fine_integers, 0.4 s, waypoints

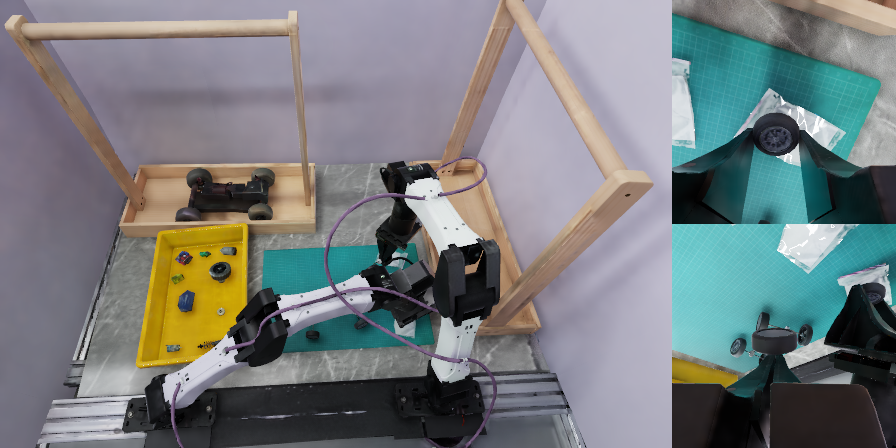R 309 -201 143, -8 7 -99, -68 -73 0, 1. L 203 -258 42, 17 -51 -84, -96 -29 -1, 38. Camera -156 -49 972, 57 -3 -82, -5 -100 1
30902,-20071,14312,-28850,11373,1494,107,20286,-25753,4174,21959,-16332,6530,3751

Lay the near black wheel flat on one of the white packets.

30902,-20071,14312,-28867,11437,1534,0,18953,-24958,2988,22113,-16623,5924,5484
